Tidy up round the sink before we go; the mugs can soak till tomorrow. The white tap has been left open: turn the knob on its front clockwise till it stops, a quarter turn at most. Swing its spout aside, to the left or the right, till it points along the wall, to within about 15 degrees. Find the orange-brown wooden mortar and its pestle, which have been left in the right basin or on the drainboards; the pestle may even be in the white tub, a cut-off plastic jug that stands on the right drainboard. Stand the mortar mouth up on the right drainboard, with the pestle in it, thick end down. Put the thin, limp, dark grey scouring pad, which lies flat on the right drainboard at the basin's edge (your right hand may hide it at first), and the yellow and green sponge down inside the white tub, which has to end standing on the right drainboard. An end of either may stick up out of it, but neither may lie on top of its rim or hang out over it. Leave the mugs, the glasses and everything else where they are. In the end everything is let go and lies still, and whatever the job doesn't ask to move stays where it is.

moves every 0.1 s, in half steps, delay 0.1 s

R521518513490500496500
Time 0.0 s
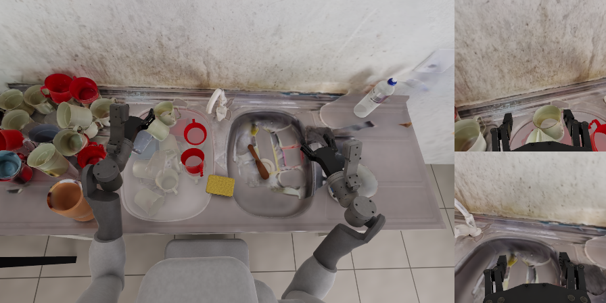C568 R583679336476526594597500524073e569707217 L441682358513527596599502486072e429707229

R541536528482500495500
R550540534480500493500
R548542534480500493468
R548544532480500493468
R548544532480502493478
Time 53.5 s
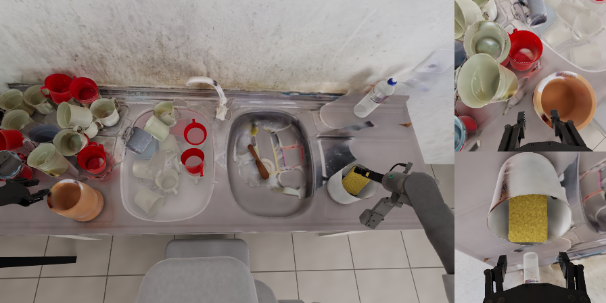C568 R629690308516589542408499538072e626621203 L381686292532584544580501440037e377631185

hold
L508524506
L514540509500500502500
L518536507
L516528507
L512526509
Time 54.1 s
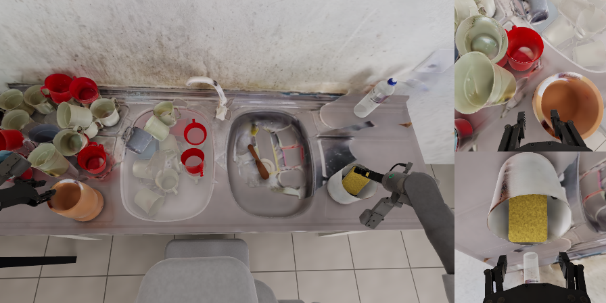C568 R629690308516589542408499538072e626621203 L382692293531584544580501440037e376631186

L510524510
L508516506
L506512504
L506514504
L508516506
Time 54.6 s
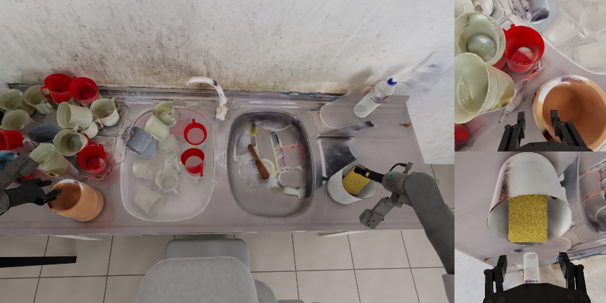C568 R629690308516589542408499538072e626621203 L383697295531584544580502440037e376632187

L508516506
L508516506
L506512504
L504506502500500500464
L502502502500500500464
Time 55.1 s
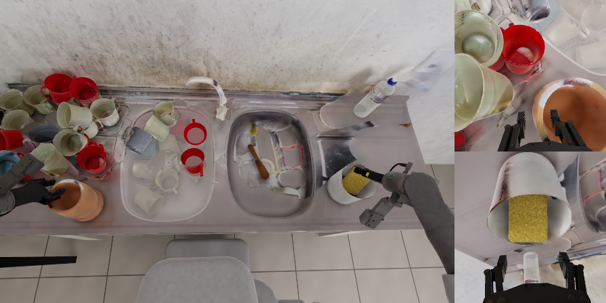C568 R629690308516589542408499538072e626621203 L384700296531584544580502440030e375632188

L504502500500500500477
L504502500500500500490
L502502500500500500490
L502502500500500500490
hold
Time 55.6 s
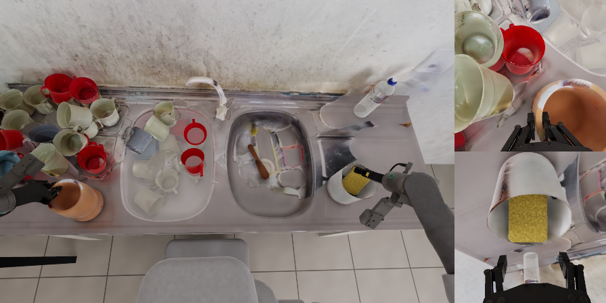C568 R629690308516589542408499538072e626621203 L384700296531584545580502440011e375632188

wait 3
R470496501502504510500 L502476500
R440494505505510520500 L504452500
R426492507507510524500 L518446507502504500490
R426494507507508524500 L533458510504506500491
R448496504505506516500 L532474508502506500491
R450496502505506518500 L543484510502508500491
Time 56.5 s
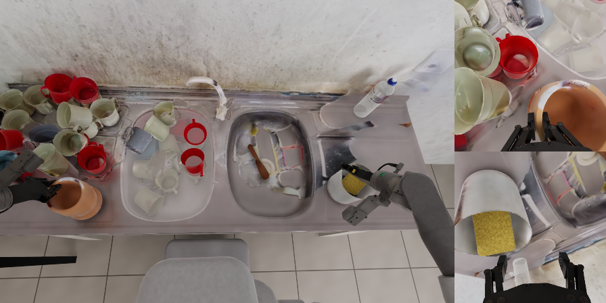C568 R614689310504589545413481545072e626621203 L388692296532584543579501439010e375632189

R436494503505508522500 L557488513502510500491
R438494503505508520500 L561488511502510498491
R436494503503508520464 L563490513502510500491
R430494501503508524464 L569494513502512500491
R432494503503508522476 L571494513502514500491
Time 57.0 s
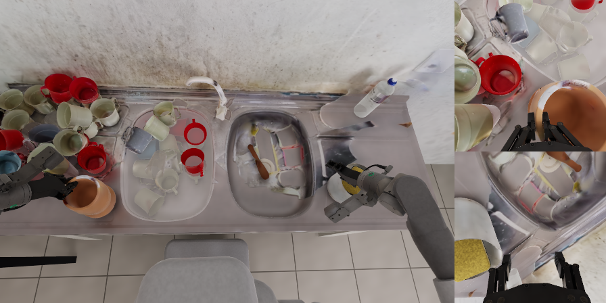C568 R599688311490587549422463551052e626622203 L402691298535584540574501433010e374633192

R434496501499508522493 L569494513502512500491
R428496499497508524500 L573492515502512500491
R434494501499508520500 L571494511502514498491
R434494499497508520500 L569494513502514498491
R428492497495508522500 L571494513500514500491
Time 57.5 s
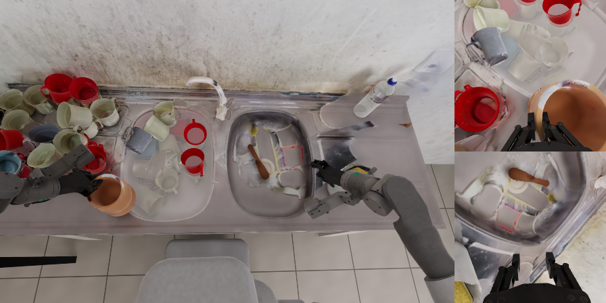C568 R582686311477584550436449557036e627624205 L419692300540584536567500426010e372635200

R436492497495508520500 L567492511502512500491
R436492495495508518500 L569492513502512500491
R432492493493508520500 L571494513502514500491
R440494495493504518500 L567494511502514498491
R440494493491506518500 L563494511502514500491
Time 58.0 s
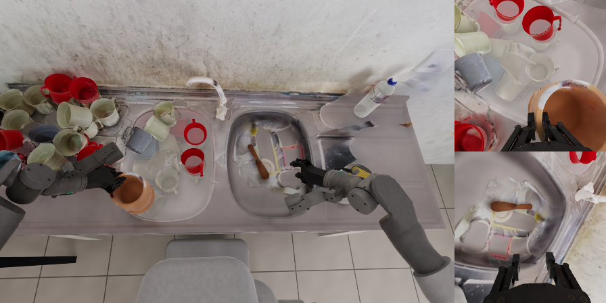C568 R565685310466581547452442565036e628628210 L435692303544584531559500419010e371638212

R432492491487508521500 L567492513502516500491
R444494493491504514500 L557492509502512498491
R445492491489504515500 L555492509500512498491
R433492485483506519500 L563494513500514500491
R447492490489502513500 L551492510502512498491
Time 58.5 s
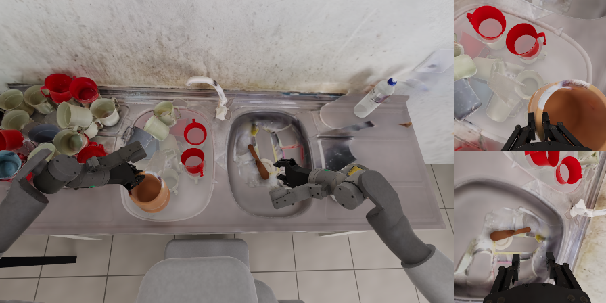C568 R550683308456580540466443575036e628633218 L450692304547585525549499413010e372640224

R449492488486500511500 L549492512502512498491
R437492483481504515500 L561492513502514500491
R453492490487502513500 L548494508502512500491
R453492488486502511500 L547494510502512498491
R441492485479504513500 L557494513500516498491
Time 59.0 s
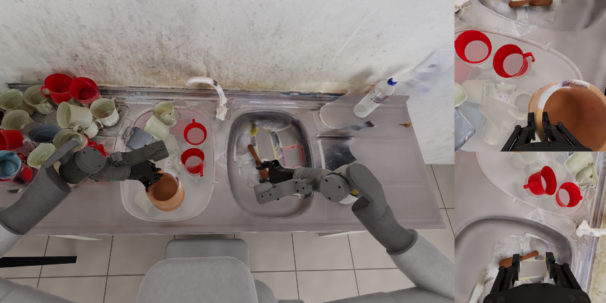C568 R537682304448580530474451583036e627640228 L463692306549584520539499408010e375642237

R455492488486500509500 L546492508500512498491
R457492488484500509500 L545492510502512500491
R443492479476502511500 L557494513500516500491
R457494484484500507500 L546494508500514498491
R457494484482500505500 L545494510502512498491
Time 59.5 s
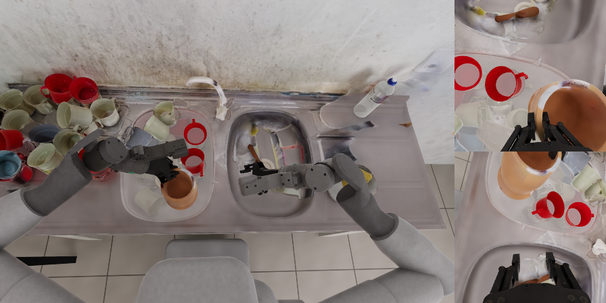C568 R524680300441579518479464591036e623646239 L475692308552585513527498404010e381643249

R445492477474500507500 L557492511502516498491
R455492482482498507500 L548492506500514498491e526480539
R461494484482498505500 L540492508500514500491e526476535
R457494478476498505500 L543492512502514500491
R455492478478498505500e478492539 L548492508502514498491
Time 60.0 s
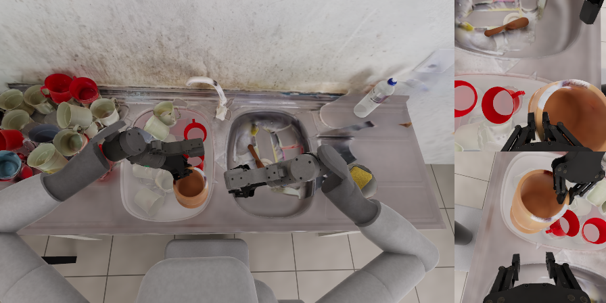C568 R513679295437578503480480596036e618650250 L486692309553584506516497401010e387640258

R463494484482498503500e483484531 L536494506500512498491
R473496489488500501500 L528492507500510498491
R478496491490500500500 L524492507502508498491
R482498491490498502500 L520492507502506500491e515480513
R486498493492498502500e494484510 L516494505e513478511
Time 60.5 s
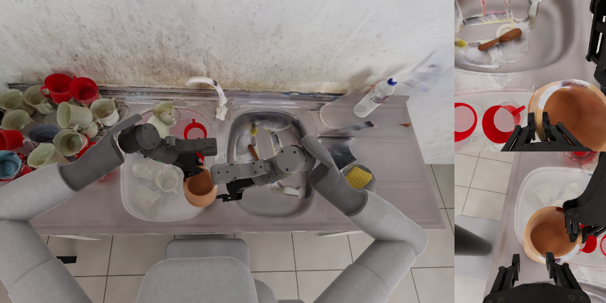C568 R505677291435576491479493597036e613649257 L494692310554584501507497400010e393639265

R488500495492500500500e498480508 L514492505502504500491
R492498498494500498500 L514494503
R490498496494500500500 L514492503502504498491
R488498493494500502500 L514492505502504498491
R492500496 L510494504
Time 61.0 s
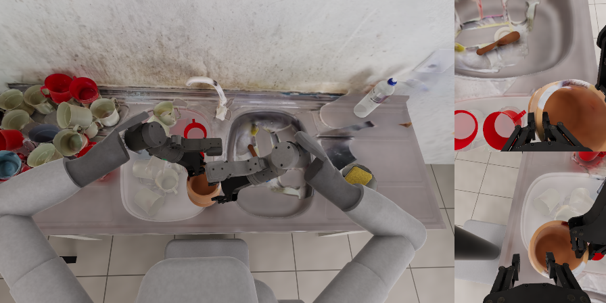C568 R502677289435575486478499598036e612647260 L497692311554584500504497400010e395637267

Re502484500 L506494504
Re504484500 L504494504
R504500504 L504492502
L504492502
L502492502
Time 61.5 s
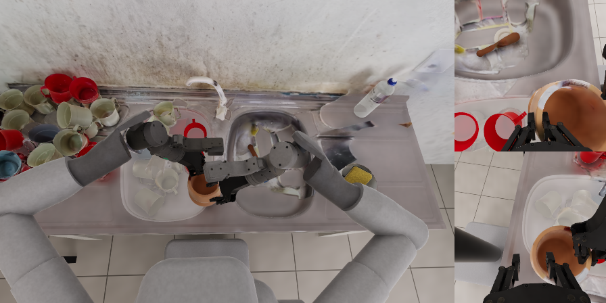C568 R501677288434574485478500597036e612646260 L497692311554584499503497400010e396637268

L502494502
L502496502
hold
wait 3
R496528502
R490550504
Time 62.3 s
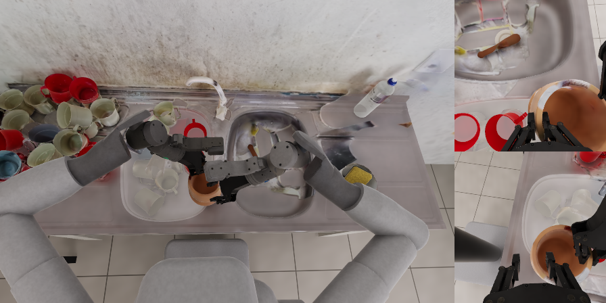C568 R501677289434574486478500598036e612646260 L498691311554584500503498400010e396636268

R492550498
R490540496
R490534496
R490530494
R494520496
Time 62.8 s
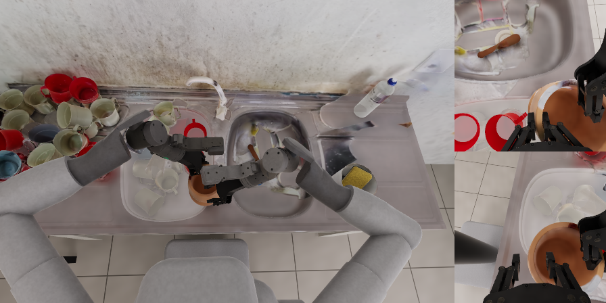C568 R499687289434574486478500598036e611650260 L498691311554584500503498400010e396636268

R494516496
R494516498
R494516496
R494516496
R494514496
